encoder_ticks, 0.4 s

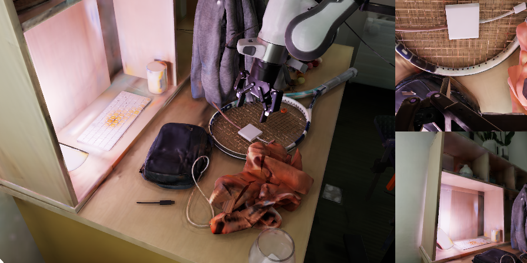R joints -47 18 32 -132 9 155 -68, 557 -108 128, 20 19 -96, -68 73 1, 86. Camera 648 722 761, 5 -76 -65, -100 -7 0
1518,2255,2415,550,2149,3812,1276,86

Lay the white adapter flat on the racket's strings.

1576,2233,2365,571,2089,3765,1373,86
